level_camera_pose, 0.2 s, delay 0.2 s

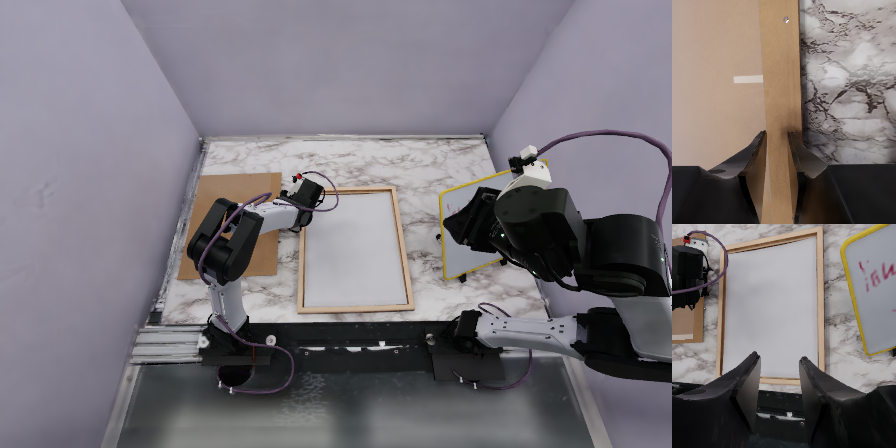R 228 468 271, -21 54 81, 94 33 3, 34. L -195 819 501, -48 62 62, 79 61 1, 18. Camera 853, 0 87 49, 100 0 0
R557617318479554581594533503034 L451705375452562562579561501018

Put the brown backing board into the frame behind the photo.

L456703375446559560576564504018
